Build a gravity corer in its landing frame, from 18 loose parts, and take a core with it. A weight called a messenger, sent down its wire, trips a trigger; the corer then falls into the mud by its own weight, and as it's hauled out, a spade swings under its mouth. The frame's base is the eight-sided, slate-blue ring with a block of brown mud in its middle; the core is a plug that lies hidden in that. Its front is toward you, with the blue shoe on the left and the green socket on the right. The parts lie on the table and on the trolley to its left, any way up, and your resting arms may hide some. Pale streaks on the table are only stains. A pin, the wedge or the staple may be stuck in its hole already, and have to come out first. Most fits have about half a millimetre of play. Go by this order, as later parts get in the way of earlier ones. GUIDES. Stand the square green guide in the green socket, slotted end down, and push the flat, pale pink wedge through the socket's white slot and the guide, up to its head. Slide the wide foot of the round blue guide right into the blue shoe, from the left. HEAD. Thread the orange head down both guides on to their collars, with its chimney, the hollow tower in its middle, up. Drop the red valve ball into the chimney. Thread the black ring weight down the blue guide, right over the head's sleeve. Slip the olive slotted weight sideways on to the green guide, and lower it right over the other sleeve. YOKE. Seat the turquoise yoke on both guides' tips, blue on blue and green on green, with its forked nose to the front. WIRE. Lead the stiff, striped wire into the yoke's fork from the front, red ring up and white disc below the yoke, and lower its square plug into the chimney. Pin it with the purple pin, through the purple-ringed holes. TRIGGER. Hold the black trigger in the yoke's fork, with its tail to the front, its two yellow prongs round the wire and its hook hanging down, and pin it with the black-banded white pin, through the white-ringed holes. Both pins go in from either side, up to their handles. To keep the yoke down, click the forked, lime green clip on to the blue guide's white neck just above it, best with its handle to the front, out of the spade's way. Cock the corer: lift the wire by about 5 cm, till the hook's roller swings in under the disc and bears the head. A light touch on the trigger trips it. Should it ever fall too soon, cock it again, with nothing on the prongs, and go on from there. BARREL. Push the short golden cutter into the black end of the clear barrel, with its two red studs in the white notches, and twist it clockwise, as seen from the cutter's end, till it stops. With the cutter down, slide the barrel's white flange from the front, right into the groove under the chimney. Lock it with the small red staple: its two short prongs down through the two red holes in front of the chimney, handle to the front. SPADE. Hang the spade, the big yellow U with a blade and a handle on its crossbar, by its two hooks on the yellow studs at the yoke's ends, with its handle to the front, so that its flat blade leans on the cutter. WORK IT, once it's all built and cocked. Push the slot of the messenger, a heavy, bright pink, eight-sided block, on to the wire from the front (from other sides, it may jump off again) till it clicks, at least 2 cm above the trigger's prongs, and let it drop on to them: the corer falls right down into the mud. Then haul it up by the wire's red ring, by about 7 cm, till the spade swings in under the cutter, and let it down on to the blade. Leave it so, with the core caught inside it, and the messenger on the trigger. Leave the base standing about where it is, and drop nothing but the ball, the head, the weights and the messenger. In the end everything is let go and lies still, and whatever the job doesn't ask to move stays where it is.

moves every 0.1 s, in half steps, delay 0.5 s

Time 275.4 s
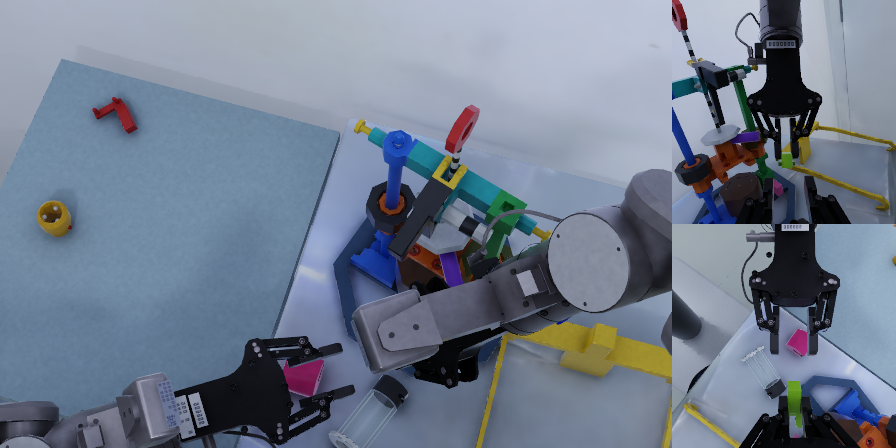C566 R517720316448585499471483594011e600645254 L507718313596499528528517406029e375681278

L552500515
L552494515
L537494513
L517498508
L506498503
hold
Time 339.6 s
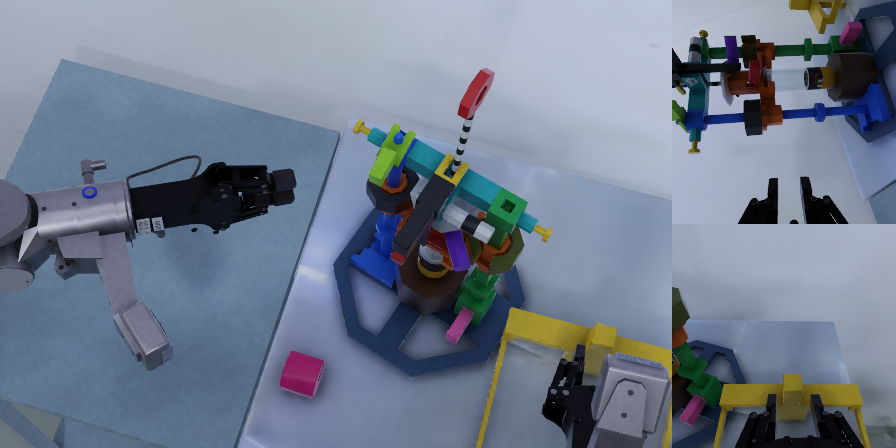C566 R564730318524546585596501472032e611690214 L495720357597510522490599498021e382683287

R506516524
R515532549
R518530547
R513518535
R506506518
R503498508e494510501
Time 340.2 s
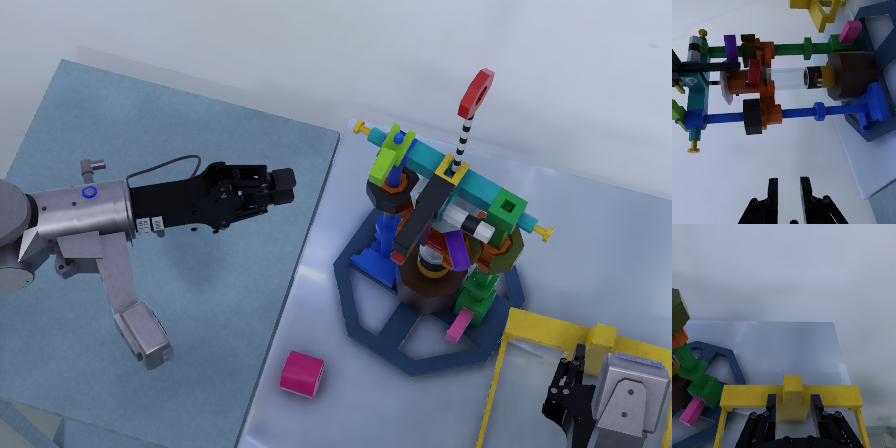C566 R564732321524546585596501473032e610691216 L495720357597511522490599498021e382683287

R500496502e496508498
hold
hold
hold
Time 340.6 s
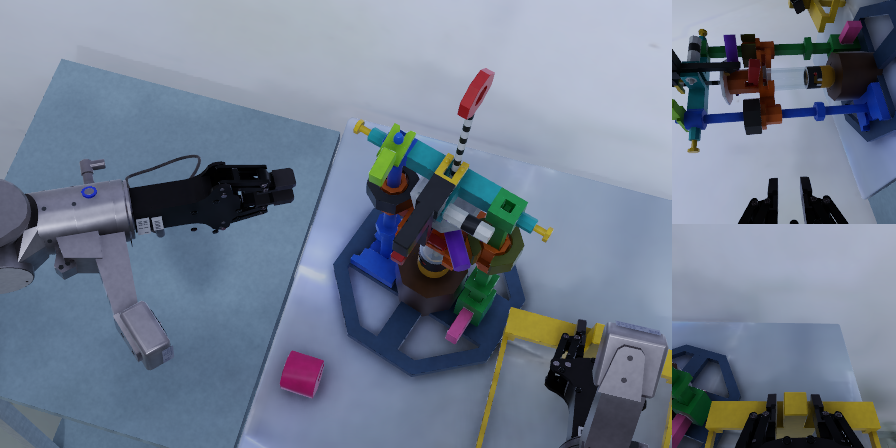C566 R567736327524546585596500472032e609693218 L495720357597511522490599498021e382683287

R500500500500502500468
R500500500500502500468
R500500500500500500480
R500500500500500500481
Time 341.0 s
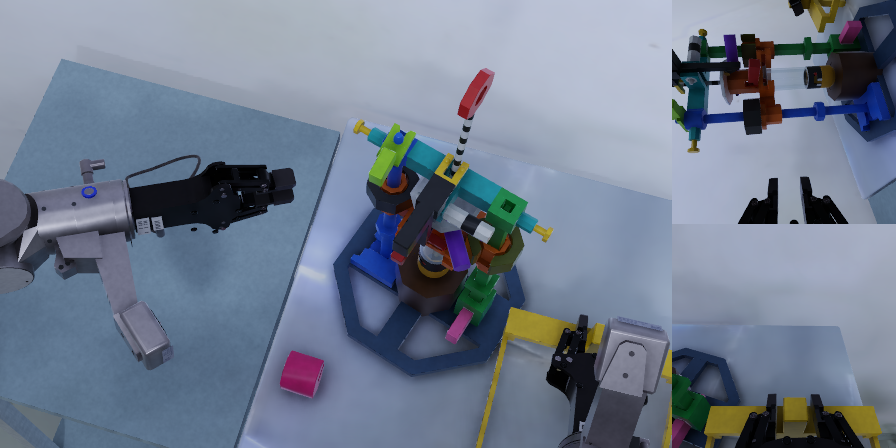C566 R567735327524546585596500472032e608694218 L495720357597511522490599498021e382683287

R500500500500500500481
hold
hold
R500478500
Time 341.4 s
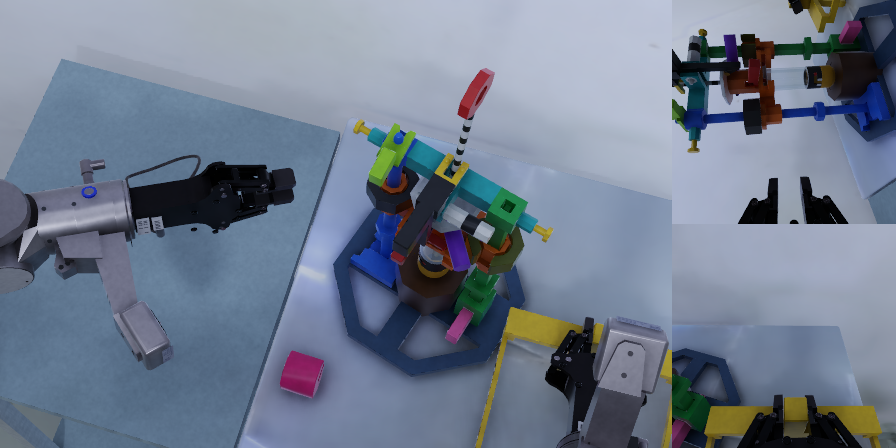C566 R567735327525546585596500472020e608694218 L495720357597511522490599498021e382683287

R500454500
R486442499491478495490
R474448496481458492490
R471454489479450492490
R467458487479448492490
R464464481479448488490
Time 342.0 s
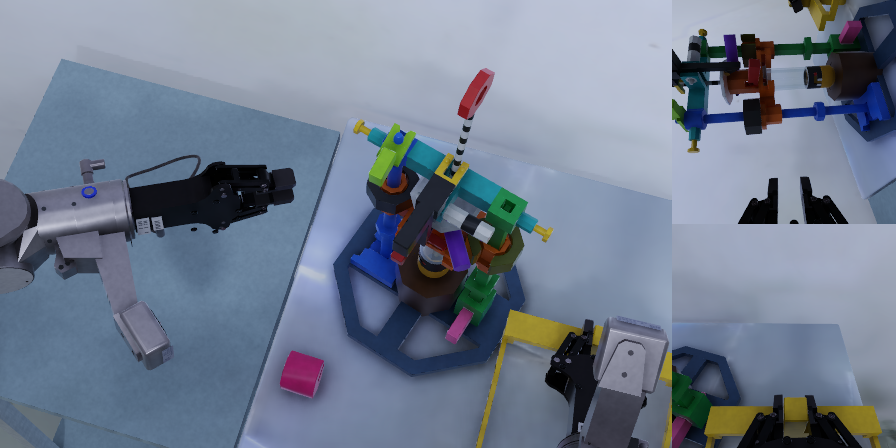C566 R566733326525548584596500472020e610691217 L495720357597511522490599498021e382683287

R460464482483446488490
R454466482485446487490
R456468484484448483490e500490526
R448470483486446483490e498492544
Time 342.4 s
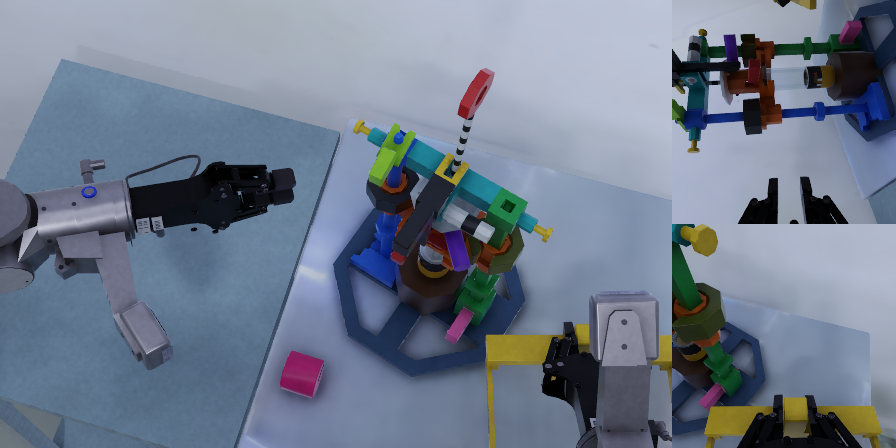C566 R557727322494564577599493513020e614681214 L495720357597511522490599498021e382683287

R438470480486446483490
R437474472486446481490
R435472468488446479490
R438470464490446475490
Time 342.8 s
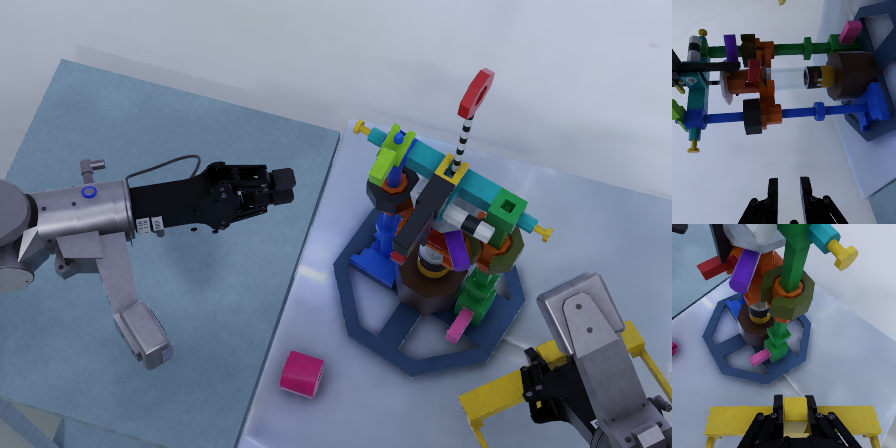C566 R548723317476574562587489548020e615675216 L495720357597511522490599498021e382683287

R438466464489446473490
R439458466493448469490e468398589
R439450467497448466490e454380589
R435446468501448464490
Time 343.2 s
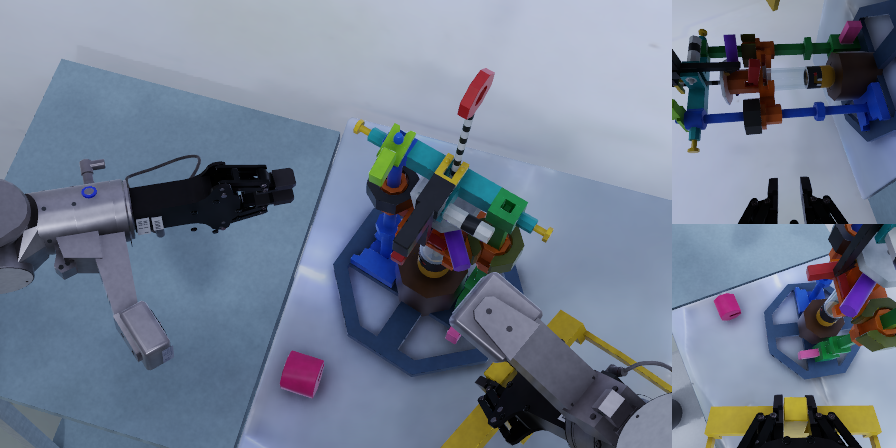C566 R535720310465584541560487579020e614670227 L495720357597511522490599498021e382683287

R431446470504450461490
R425456475508450461490
R424466483512450461490
R432486504516452460490e375388544
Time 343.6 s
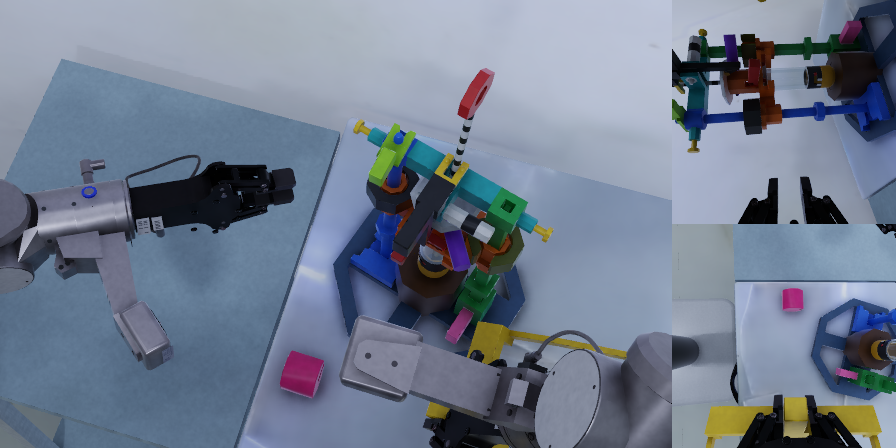C566 R522713301471594520523486596020e607655244 L495720357597511522490599498021e382683287

R442502525523454462490e370402530
R467528555527456461490
R481548572525456462490
R506574570516456458490
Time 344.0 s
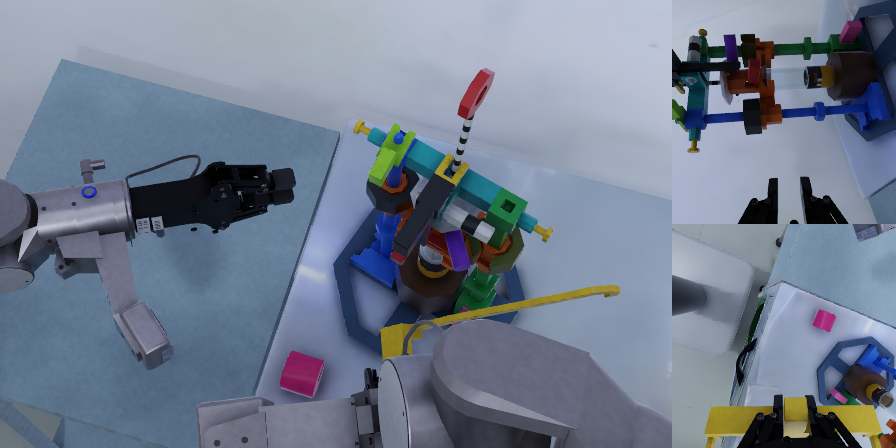C566 R508705295490598517484482597020e590633258 L495720357597511522490599498021e382683287

R522588564508456459490
R542598546498456458490
R553600533492458459490e457542534
R551568531475472486490e526552526
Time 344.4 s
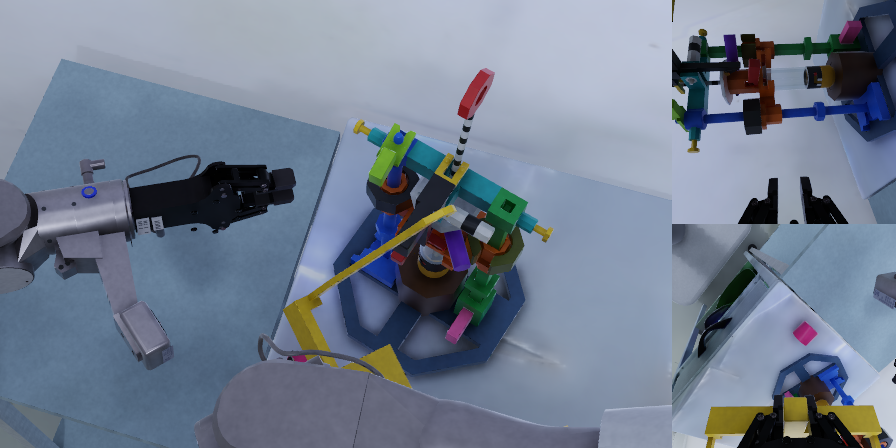C566 R499712306509594534444477579020e566620266 L495720357597511522490599498021e382683287

R541538534455488514490
R529506535473502515490
R516502519494506505490
hold
